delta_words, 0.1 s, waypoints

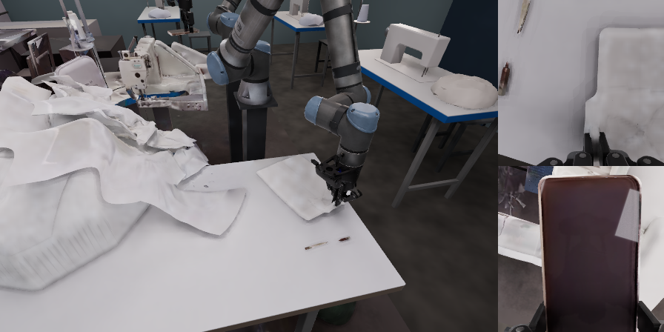R -344 323 1654, 0 100 0, -49 0 87, 81. L 282 606 584, 0 100 1, -53 -1 85, 9. Camera 616, 0 62 78, 100 0 0

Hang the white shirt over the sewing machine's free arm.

R away 1 tipaway 0 close 40 L up 19 tipleft 1 close 9
